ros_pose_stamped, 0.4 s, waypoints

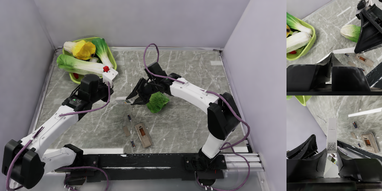R 261 49 181, 11 69 -71, -39 -63 -67, 35. L 298 142 200, 71 -49 -50, -60 -80 -6, 3. Camera -191 19 969, 51 -3 -86, -1 -100 3
right_pose: {position: {x: 0.2606, y: 0.0488, z: 0.1811}, orientation: {x: -0.902, y: 0.206, z: 0.023, w: 0.377}}
right_gripper: {position: 0.0346}
left_pose: {position: {x: 0.2983, y: 0.1419, z: 0.2002}, orientation: {x: 0.817, y: -0.285, z: 0.483, w: 0.134}}
left_gripper: {position: 0.0026}

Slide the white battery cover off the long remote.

right_pose: {position: {x: 0.2316, y: 0.0647, z: 0.1577}, orientation: {x: -0.908, y: 0.043, z: -0.155, w: 0.388}}
right_gripper: {position: 0.0227}
left_pose: {position: {x: 0.2759, y: 0.1661, z: 0.1627}, orientation: {x: 0.898, y: -0.090, z: 0.425, w: 0.072}}
left_gripper: {position: 0.0024}
